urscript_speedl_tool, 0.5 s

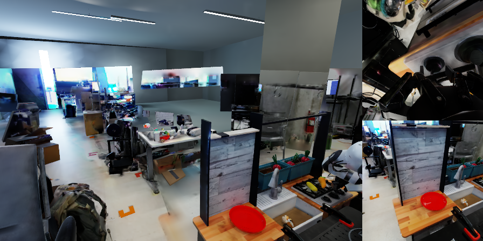R 1034 702 993, 18 90 40, -98 12 16, 53. Camera 841, 0 23 97, 100 0 0

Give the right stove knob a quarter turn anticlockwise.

speedl(in_tool([0.001, -0.001, 0.000, 0.00, 0.00, 0.00]), a=5)
rq_move(102)
